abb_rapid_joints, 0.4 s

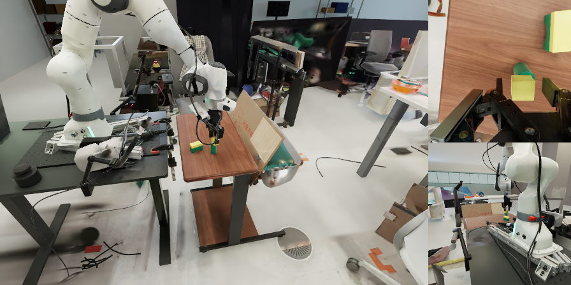R joints 2 30 -15 -119 10 147 -37, 564 -134 93, -3 -2 -100, -30 95 -1, 57. Camera 433 -955 668, 13 80 -58, 99 -15 1
MoveAbsJ [1.9,30.0,-14.8,-119.2,10.4,147.5,-37.0], vmax, fine, tool0;
g_MoveTo 57.5;

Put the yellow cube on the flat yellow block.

MoveAbsJ [0.4,30.9,-12.9,-119.3,12.7,149.9,-38.6], vmax, fine, tool0;
g_MoveTo 57.4;
